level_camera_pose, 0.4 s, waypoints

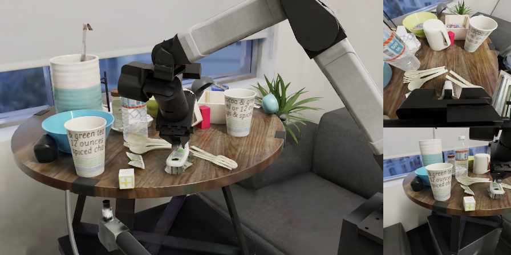R -29 355 815, 12 68 72, 98 1 -18, 14. Camera 405, 0 36 93, 100 0 0
R493589454512568572598501482014

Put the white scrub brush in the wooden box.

R496582451516569570598494483000
